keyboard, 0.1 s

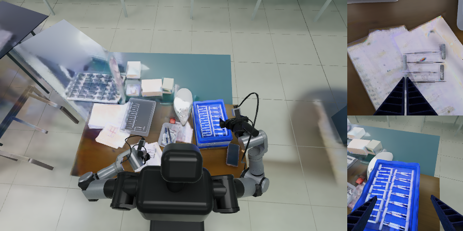R 320 1063 542, -20 57 80, 97 0 24, 103. L -233 1361 386, 5 93 37, 99 1 -16, 5. Camera 1381, -1 89 46, 100 1 0

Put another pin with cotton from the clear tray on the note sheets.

L> r1 w1 x5
